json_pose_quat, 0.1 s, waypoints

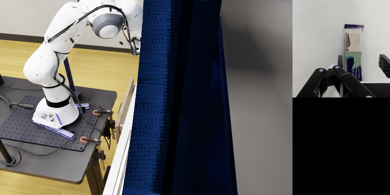R 440 251 257, 0 -38 -93, -100 3 -1, 64. Camera 572 -828 1223, -13 73 -68, 98 18 0
{"arm": {"position": [0.440, 0.251, 0.257], "rotation": [0.136, 0.682, -0.705, 0.138], "gripper": 0.064}}

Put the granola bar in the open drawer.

{"arm": {"position": [0.442, 0.258, 0.257], "rotation": [0.135, 0.682, -0.705, 0.142]}}
